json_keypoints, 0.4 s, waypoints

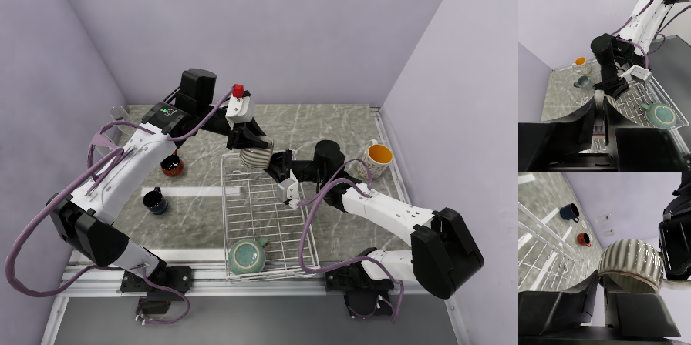R 266 -6 256, 5 99 -9, 34 7 94, 10. L 262 -14 366, -16 -96 -23, -97 20 -17, 16. Camera -119 10 854, 51 -2 -86, -1 -100 1
{"right": {"points": [259.1, -125.7, 267.0, 260.6, -7.3, 242.4, 270.7, -5.3, 270.4]}, "left": {"points": [280.8, 101.7, 393.5, 244.5, -10.2, 363.4, 279.4, -17.3, 369.6]}}

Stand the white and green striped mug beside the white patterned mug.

{"right": {"points": [259.4, -125.8, 267.1, 262.6, -7.1, 247.1, 269.4, -5.8, 265.9]}, "left": {"points": [279.6, 102.5, 392.2, 230.1, -6.8, 360.7, 291.1, -19.3, 371.2]}}
